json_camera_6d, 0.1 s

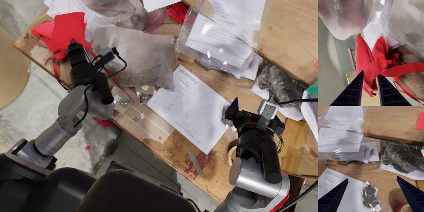R 296 -6 803, 22 -67 71, 96 28 -3, 103. L -288 -215 882, -31 -75 58, 16 56 81, 30. Camera 984, 0 -15 -99
{"right": {"position": [0.296, -0.006, 0.803], "rotation": [0.179, -0.683, -0.708, 0.959, 0.283, -0.030], "gripper": 0.103}, "left": {"position": [-0.288, -0.215, 0.882], "rotation": [0.939, -0.340, 0.052, 0.159, 0.563, 0.811], "gripper": 0.030}}

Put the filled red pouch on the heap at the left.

{"right": {"position": [0.296, -0.006, 0.803], "rotation": [0.179, -0.683, -0.708, 0.959, 0.283, -0.030], "gripper": 0.103}, "left": {"position": [-0.311, -0.228, 0.885], "rotation": [0.914, -0.400, 0.063, 0.186, 0.551, 0.813], "gripper": 0.000}}
